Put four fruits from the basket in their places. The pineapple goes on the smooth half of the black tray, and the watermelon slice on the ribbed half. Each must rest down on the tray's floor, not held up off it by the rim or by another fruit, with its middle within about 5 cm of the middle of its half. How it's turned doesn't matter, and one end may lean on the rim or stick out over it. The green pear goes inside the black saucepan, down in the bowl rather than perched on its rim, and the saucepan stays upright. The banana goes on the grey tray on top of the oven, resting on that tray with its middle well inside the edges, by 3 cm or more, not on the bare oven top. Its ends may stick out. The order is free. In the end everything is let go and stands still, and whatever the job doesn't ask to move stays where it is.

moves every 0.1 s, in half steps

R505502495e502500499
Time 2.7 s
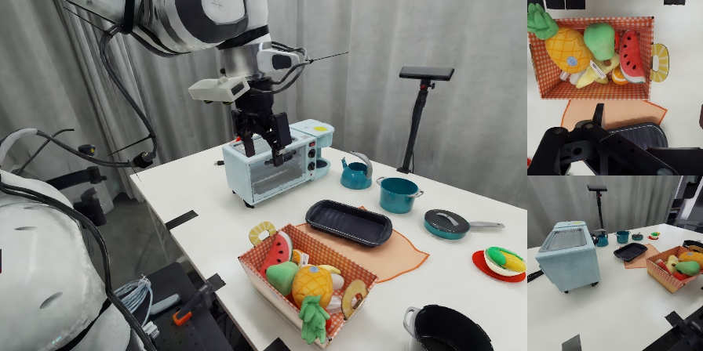C529 R497563371506600496436507576088e410471289

R517508481500494500500e505500495
R536518461500486500500e513498491
R557532436500476500500e518498484
R570546414500466500500e526498476
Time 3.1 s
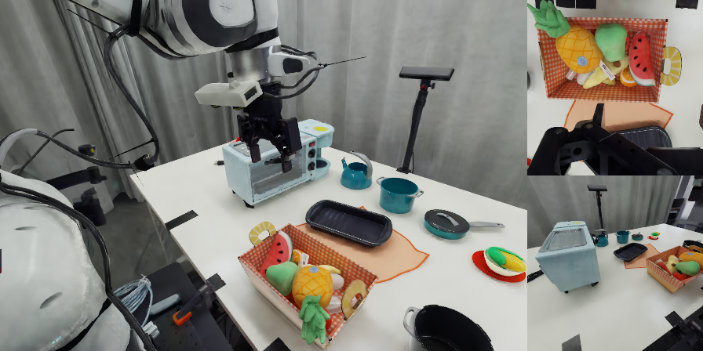C529 R502565365505600496431507572088e412470288

R573560400501460502500e532498471
R569572391501452502500e535500465
R560580389501448504500e536502463
R547586390503446505500e534502461
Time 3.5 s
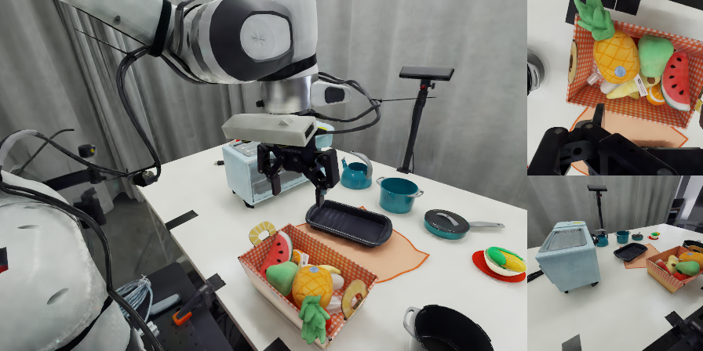C529 R512575347503600496417505556088e417470284

R534590395503444505500e532504460
R521588404505444503500e528506461
R510582418505448503500e523508462
R501572436506454501500e518508467
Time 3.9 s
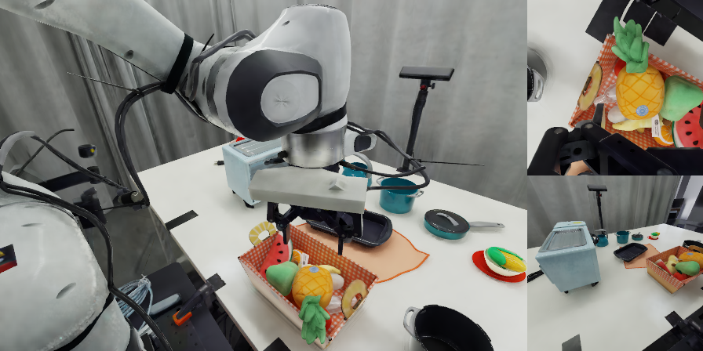C529 R516588330500600497406501534088e421471279

R499556454506462501500e515506473
R498538475506472499500e511506480
R500522492504482499500e508504485
R504510501503488497500
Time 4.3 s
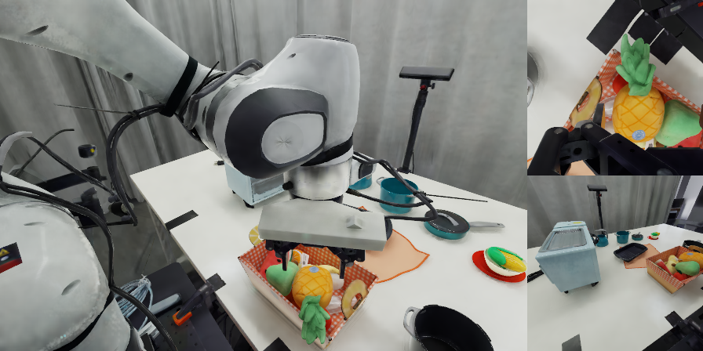C529 R514594325498600499403498522088e422471277

R505504505503492497500
R507502506503494497500
R507502504503494497500
R507502504503496497500
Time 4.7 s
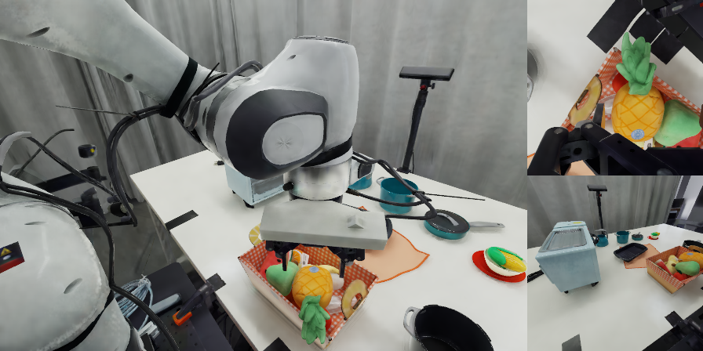C529 R515594326498600499402499520088e423471276

R506502501
hold
hold
hold
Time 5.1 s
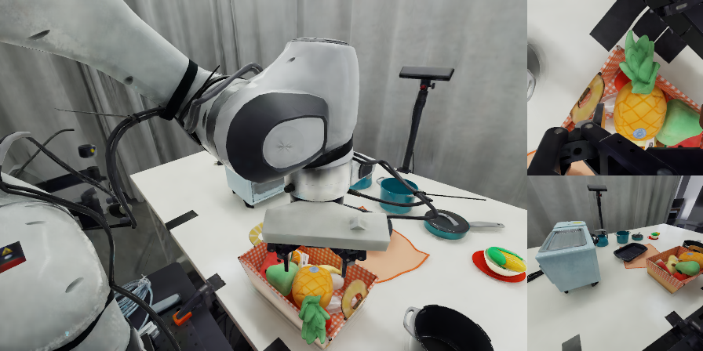C529 R515594326499600500402499520088e423471276

hold
hold
R498528491500498498483
R498556483500498498483
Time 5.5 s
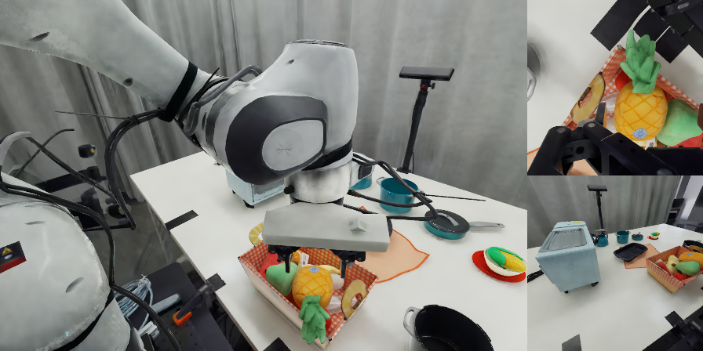C529 R515595326500600501402500519080e424471276

R496558483500498500486
R496570483
R501568486
R503562488
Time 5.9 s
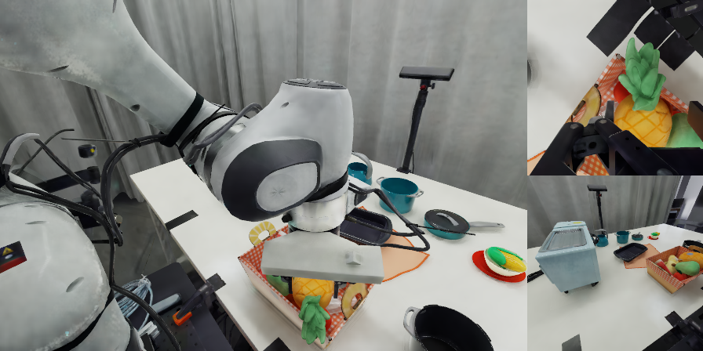C529 R514605324501600502402500518071e428470279

R504558491
R504552493
R505546495
R503540497
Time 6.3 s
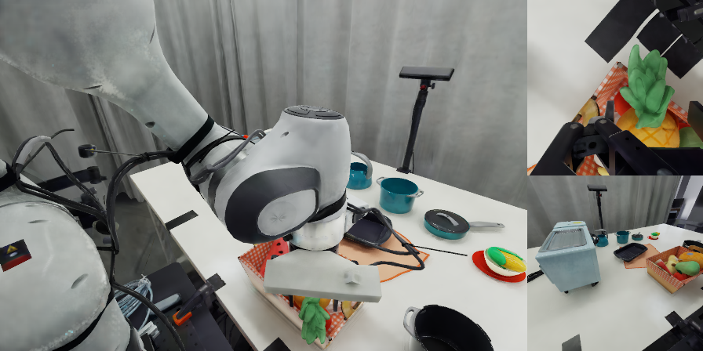C529 R515612323501600501402501517071e434469285

R502532499
R502528499
R502524500
R502524500
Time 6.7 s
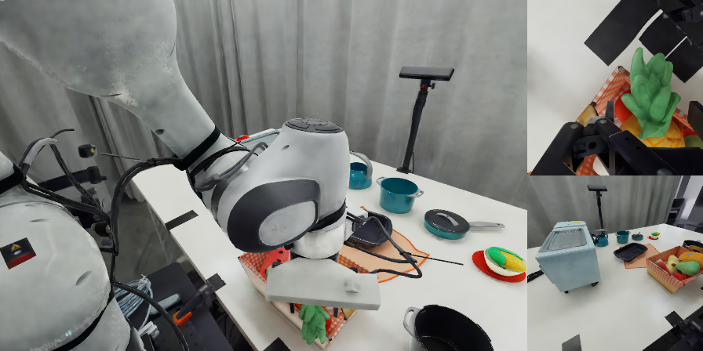C529 R515615323501600500401501517071e438468289

R500524500
R500520500
R500516500
R500510500500502502460
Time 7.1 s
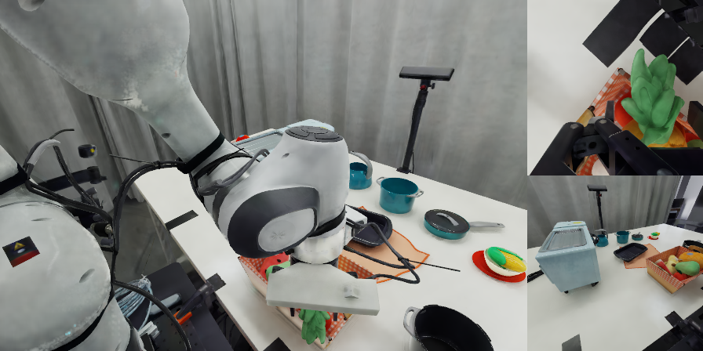C529 R515618323501600500401501517070e441468291

R500508500500502500460
R502506500500504500460
R500504500501504502460
R500504500501504502460
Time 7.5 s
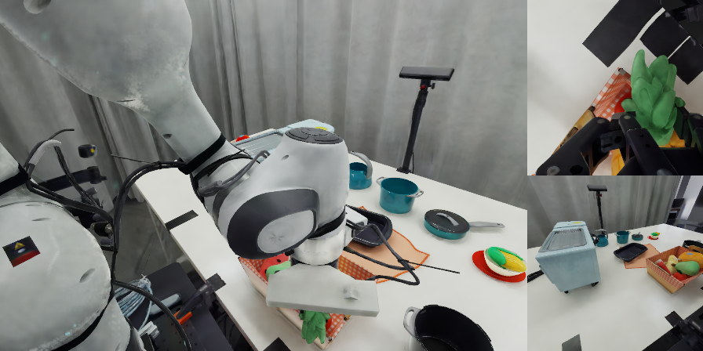C529 R515618323501600500402501518037e441468292

R500504498500502502462
R499504498498500501464
R499504498498500501464
R499504498498500501464
R499504498
R499504498
R499504498
R499504498
R499504498
R499504498
R499480498
R499458498
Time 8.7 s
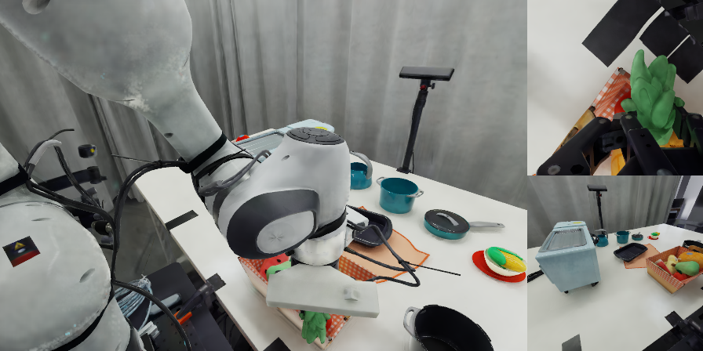C529 R515618323500600501402500518036e440468291

R500418498
R500382498
R512352509
R520336519503506495490
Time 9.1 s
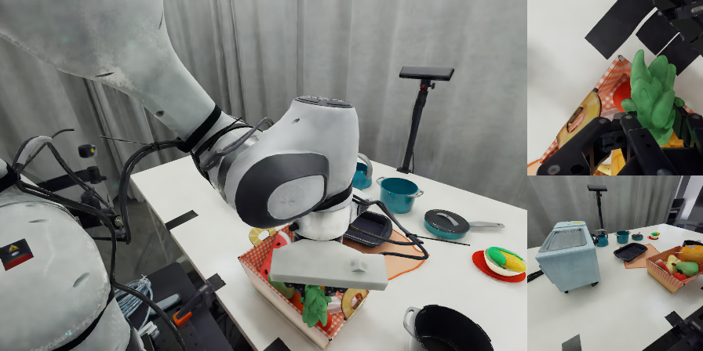C529 R516606325498600500401498516036e434469285

R531360534501508494490
R538392546501508494490
R537424552499510498490
R540456563496510501490
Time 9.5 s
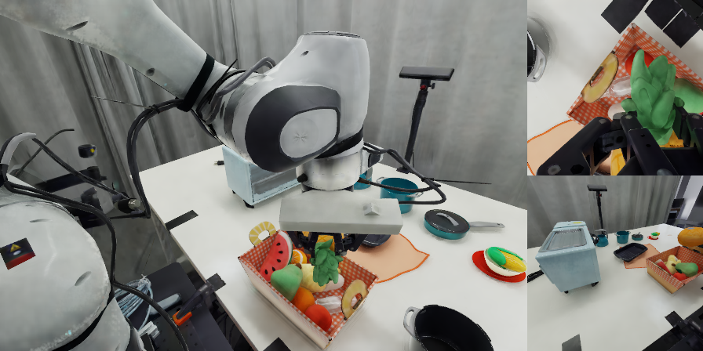C529 R521592333501600503402501518036e429470280

R547474569496508501490
R553488570493508502490
R561498572493508502490
R567504574494508501490
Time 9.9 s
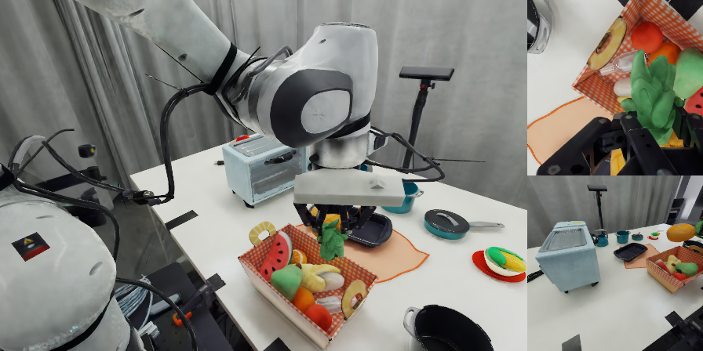C529 R527591344500600503402499519036e436468288

R569506572494508499490
R573510573495508497490
R572512575495506497490
R571510573497506497490
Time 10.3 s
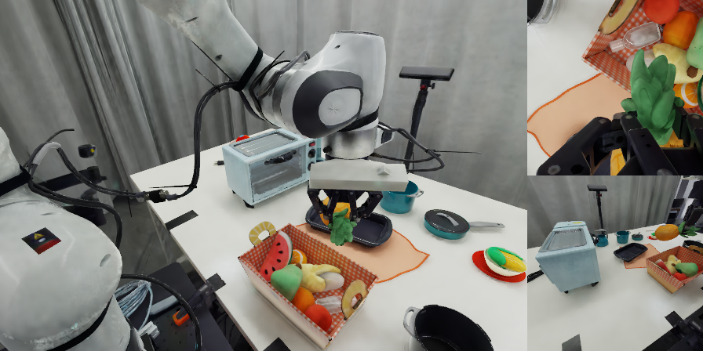C529 R534594355500600502402500522036e445468302

R572510575
R572510575
R572510575499502498490
R571512579
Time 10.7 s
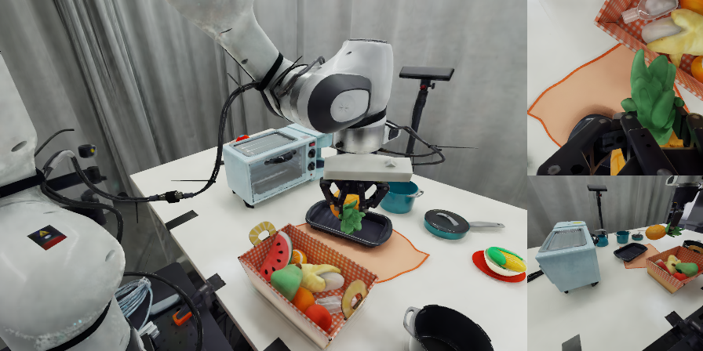C529 R543597366500600501403500524036e451471317

R569512580499502498490
R567512580
R565516580498502500490
R564520577
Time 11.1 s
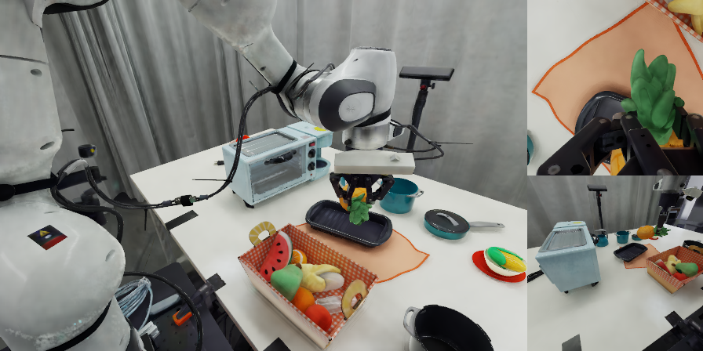C529 R551601378502600502403502525036e457477329

R560522574498502501490
R558534567
R551540560499504504490
R546540550499504506490
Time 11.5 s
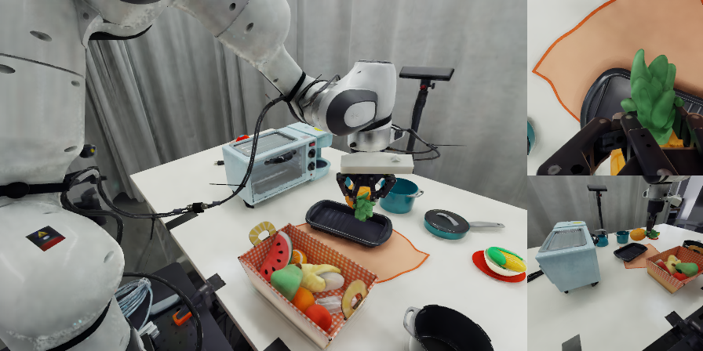C529 R558608388504600501403503526036e462484340

R538530538499502506490
R529524525
R521518517
R514514512
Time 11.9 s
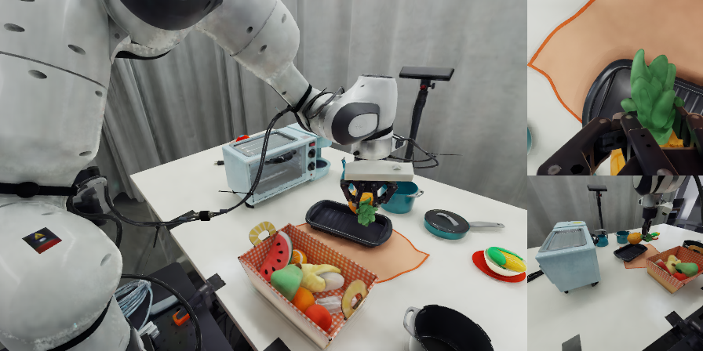C529 R561615392503600499404503526036e466490346

R510508509
R508504508
R508500508
R510500509
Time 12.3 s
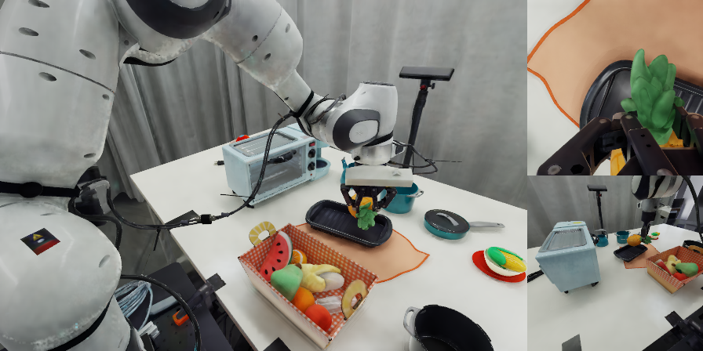C529 R562618392502600498404502526036e468493348

R510500509
R510498509
R511494507
R511488507
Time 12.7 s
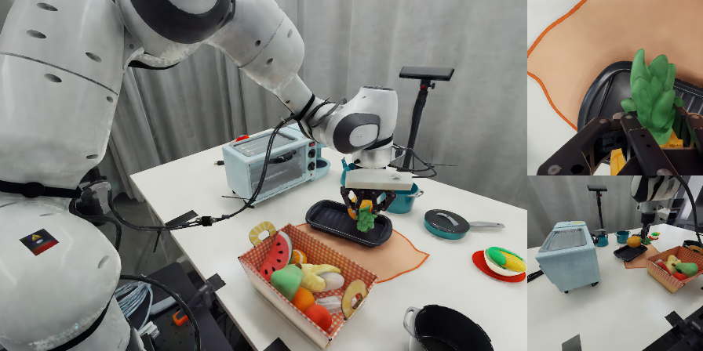C529 R562621392501600498404502526035e469494348

R511484507
R510482509506500499490
R510482509506500499490
R507484506
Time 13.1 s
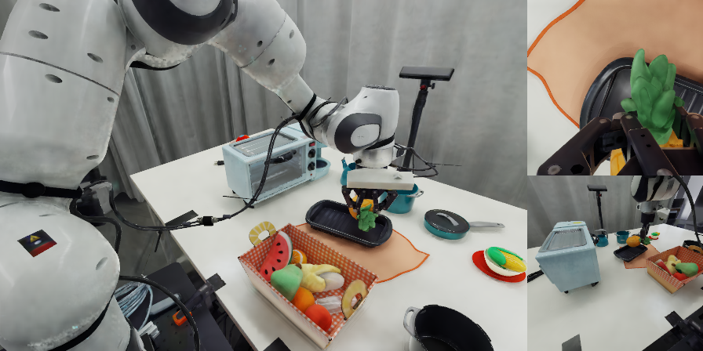C529 R563620393502600499404502526035e469494348

R501486502
R498488501
R494490501
R492494500
